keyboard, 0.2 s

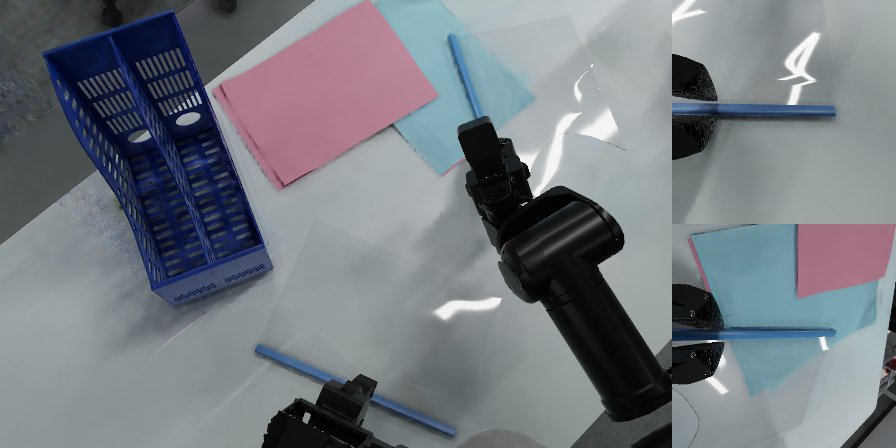R 246 989 449, 10 66 75, 90 -37 21, 13. L 42 988 58, 29 92 25, -37 35 -86, 13. Camera 1006, 0 95 31, 100 0 0

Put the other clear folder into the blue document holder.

R> r9 x13 L> r5 s1 x13
